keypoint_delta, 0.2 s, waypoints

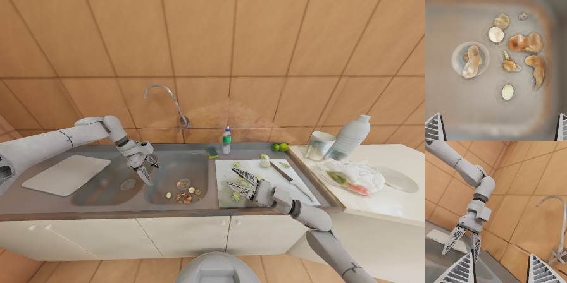R 83 415 355, -89 -21 41, 46 -43 77, 59. L -338 532 471, 32 95 3, 9 0 -100, 119. Base. Camera 611, 0 54 84, 100 0 0

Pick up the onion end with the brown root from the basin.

R500500500498502496502499503 L502501500496499539501500460
